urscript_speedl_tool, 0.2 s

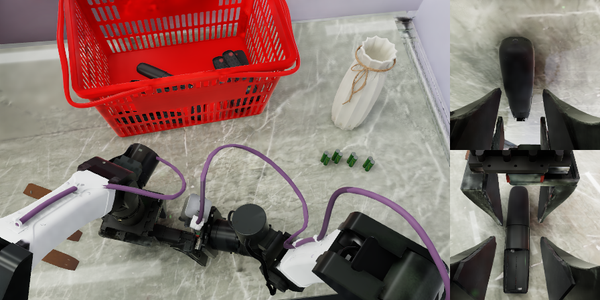R -96 823 224, -94 25 23, 24 -1 97, 54. L -147 844 236, 0 100 1, 23 -1 97, 55. Camera 870, 0 90 44, 100 0 0

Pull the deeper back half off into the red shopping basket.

speedl(in_tool([0.000, 0.000, 0.000, 0.00, 0.00, 0.00]), a=5) # right
rq_move(107) # right
speedl(in_tool([0.000, 0.000, 0.000, 0.00, 0.00, 0.00]), a=5) # left
rq_move(105) # left
